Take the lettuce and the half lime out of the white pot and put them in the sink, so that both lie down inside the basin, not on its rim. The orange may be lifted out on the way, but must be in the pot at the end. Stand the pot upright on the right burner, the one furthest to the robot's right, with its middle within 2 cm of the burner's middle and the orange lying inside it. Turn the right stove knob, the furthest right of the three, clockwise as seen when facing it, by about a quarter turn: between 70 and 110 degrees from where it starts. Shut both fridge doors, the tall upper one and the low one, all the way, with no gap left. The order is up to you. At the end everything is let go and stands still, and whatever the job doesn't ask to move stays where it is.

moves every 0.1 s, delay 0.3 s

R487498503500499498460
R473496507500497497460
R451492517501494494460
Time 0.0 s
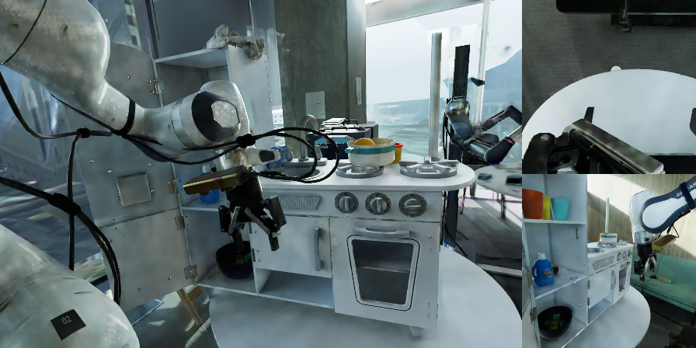C514 R491574379513597478420523555088e421473298

R433487524501491492460
R422482528501489491460
R418480530502488490466
R419480530502488490476
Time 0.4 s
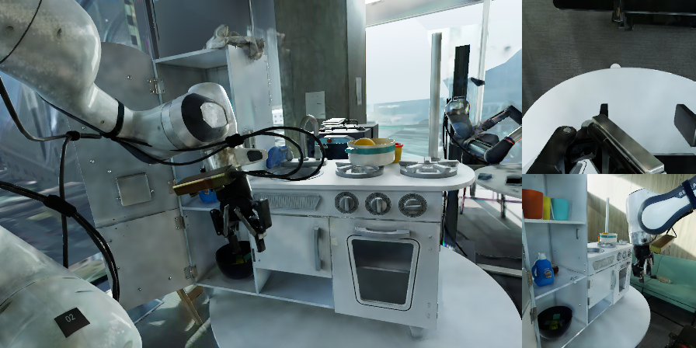C514 R484574384517596479418525551060e420473296

R420479532501488491486
R420479533500488492500
R419480534500488492500
R418482536499488493500
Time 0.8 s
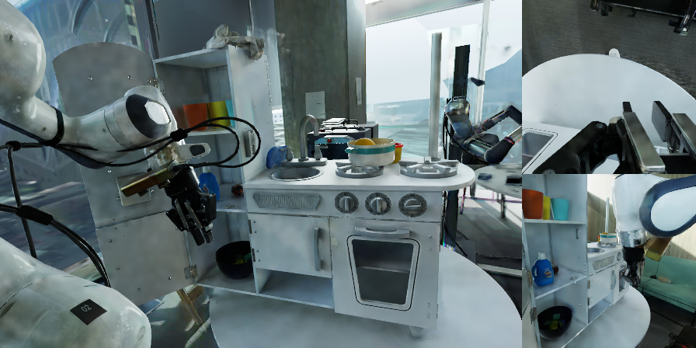C514 R460569394530594484414534539022e417475292

R417484536498488493500
R417485538498488493500
R419486540497488493500
R420487543497489493500
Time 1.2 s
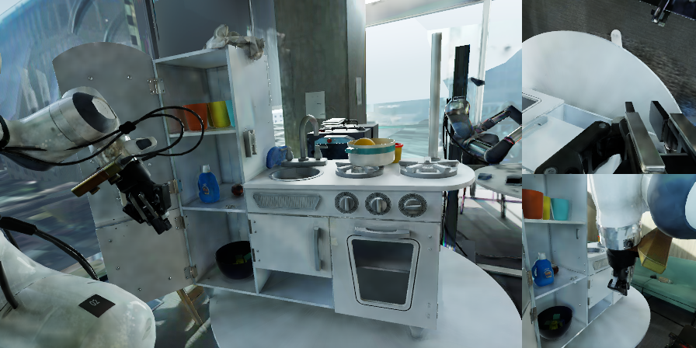C514 R435564403541591491413542526020e416475293

R420489546496490494500
R420493546496492494500
R420496545495494495500
R426501529495494494500
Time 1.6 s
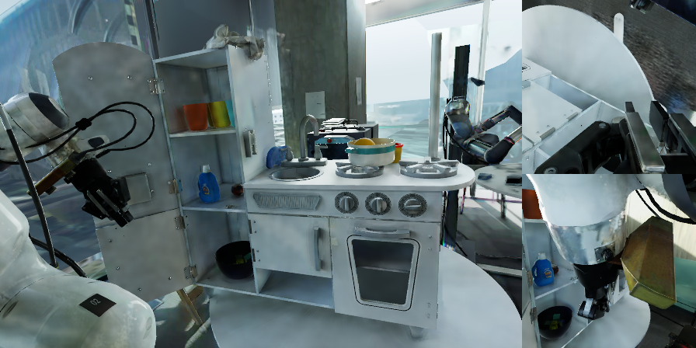C514 R410560413550586498414550513020e418473306

R431506513494494494500
R452510505495497496500
R471507503496499498500
R488500504
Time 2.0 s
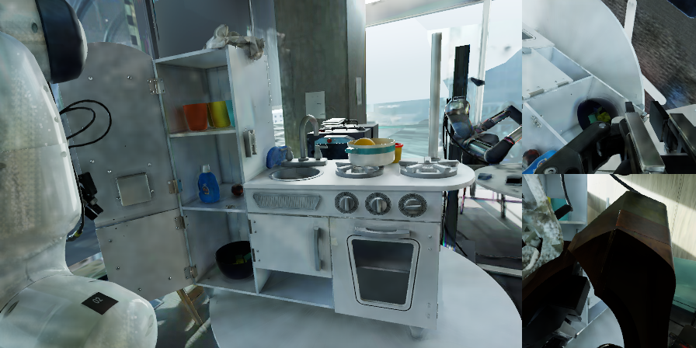C514 R388557421560580503420560503020e425473333

R497494506
R500492505
R500492503
R499495502
